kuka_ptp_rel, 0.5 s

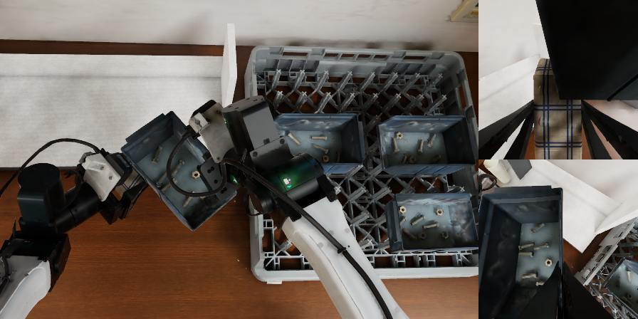R joints 25 102 96 -52 -11 -10, 395 -24 241, 39 40 -83, 64 -77 -7, 3. L joints -4 94 42 23 40 21, 403 106 158, 61 -71 -36, -76 -65 1, 61. Camera 150 9 953, 32 -11 -94, -4 -99 10

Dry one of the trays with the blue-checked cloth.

R: PTP_REL {A1 0.05, A2 -0.10, A3 -0.03, A4 -0.07, A5 0.02, A6 0.04}
R: GRIP(0.0)
L: PTP_REL {A1 -10.96, A2 -9.11, A3 -9.79, A4 4.19, A5 -9.80, A6 -5.90}
L: GRIP(45.7)
